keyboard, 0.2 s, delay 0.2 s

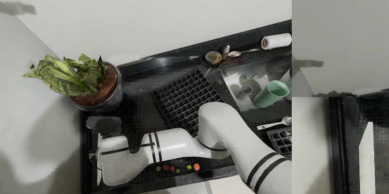R -281 592 56, -51 86 8, 86 50 10, 7. L -322 115 325, -5 77 63, 100 3 3, 62. Camera 718, -15 89 43, 99 17 0

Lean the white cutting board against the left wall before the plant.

R> a11 f6 s3 l1 x7
